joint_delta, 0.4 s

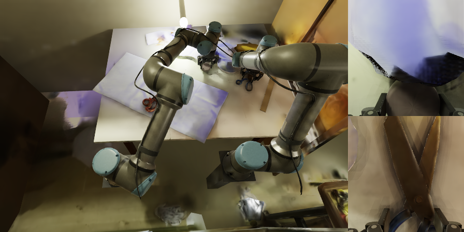R joints -96 -118 -106 -47 91 27, 560 -492 10, -1 0 -100, -54 -84 0, 59. L joints -119 -153 -40 -79 90 -32, 680 -228 13, 0 1 -100, 5 -100 -1, 66. Camera -193 23 980, 46 -1 -89, -4 -100 -1

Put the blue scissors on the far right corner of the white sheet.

R500505500499500500448 L501500502498500501460
